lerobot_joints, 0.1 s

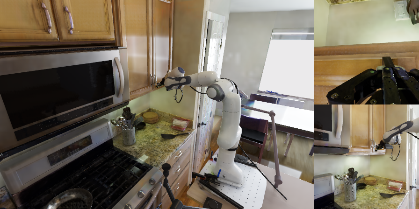R joints -4 6 -10 -103 15 162 -16, 753 -173 527, 80 -13 -58, 16 99 0, 0. Camera -195 1074 985, 56 -73 -38, -79 -61 0
{"j1.pos": -3.6, "j2.pos": 5.8, "j3.pos": -9.7, "j4.pos": -102.7, "j5.pos": 14.7, "j6.pos": 162.4, "j7.pos": -15.6, "grip.pos": 0}

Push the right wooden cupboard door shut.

{"j1.pos": -3.6, "j2.pos": 6.3, "j3.pos": -9.8, "j4.pos": -102.3, "j5.pos": 14.6, "j6.pos": 162.7, "j7.pos": -15.3, "grip.pos": 0}
